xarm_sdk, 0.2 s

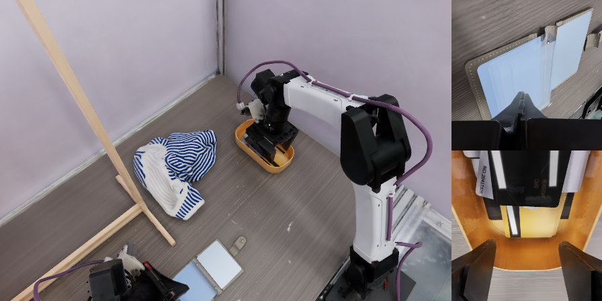R 359 -423 48, 5 0 -100, -5 -100 -1, 60. L 286 7 31, 7 -67 -74, -7 -74 66, 0. Camera 148 6 759, 38 -39 -84, -71 -70 0
right.set_servo_cartesian([358.9, -423.4, 47.6, -179.6, -2.7, -3.0])
right.set_gripper_position(579)
left.set_servo_cartesian([286.2, 7.2, 31.0, 138.1, -5.7, -0.2])
left.set_gripper_position(0)

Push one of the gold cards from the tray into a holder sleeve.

right.set_servo_cartesian([360.9, -425.2, 43.5, -180.5, -4.6, -3.5])
right.set_gripper_position(568)
left.set_servo_cartesian([283.8, 12.5, 24.8, 140.2, -5.2, 0.1])
left.set_gripper_position(4)
